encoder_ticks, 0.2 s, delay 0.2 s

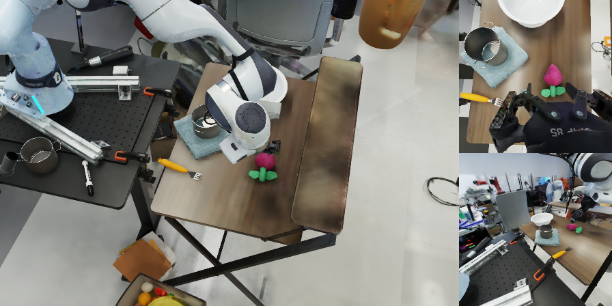R joints 7 46 -19 -91 45 122 48, 667 -29 105, -2 40 -92, 100 8 1, 80. Camera 791 -800 1220, -14 55 -83, 96 26 1
2122,2575,1827,1016,2557,3438,2598,80

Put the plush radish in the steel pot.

2065,2677,1848,1169,2569,3366,2611,86
